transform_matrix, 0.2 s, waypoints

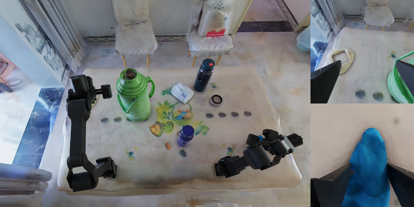R 130 -543 20, 32 -14 -94, -41 -91 0, 52. L 352 354 286, 75 13 -65, 14 -99 -3, 86. Camera -105 45 976, 47 1 -88, -1 -100 -1
right matrix: 0.854 -0.411 0.318 0.130 -0.387 -0.912 -0.140 -0.543 0.348 -0.003 -0.938 0.020; gripper: 0.052
left matrix: 0.647 0.144 0.749 0.352 0.070 -0.989 0.130 0.354 0.760 -0.031 -0.650 0.286; gripper: 0.086

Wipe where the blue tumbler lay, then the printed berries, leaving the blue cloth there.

right matrix: 0.850 -0.418 0.321 0.140 -0.395 -0.909 -0.137 -0.554 0.349 -0.010 -0.937 0.020; gripper: 0.050
left matrix: 0.647 0.146 0.749 0.352 0.071 -0.989 0.131 0.354 0.759 -0.032 -0.650 0.286
